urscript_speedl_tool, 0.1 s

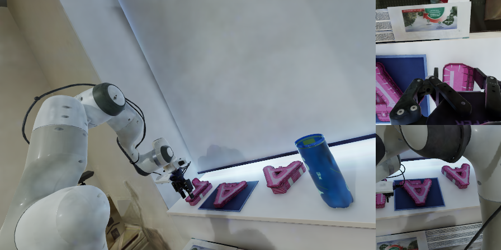R -185 365 922, 0 100 -1, -68 1 73, 67. Camera 421, -1 2 100, 89 45 0

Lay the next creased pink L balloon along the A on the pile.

speedl(in_tool([-0.004, 0.000, 0.009, 0.00, 0.00, 0.00]), a=5)
rq_move(178)
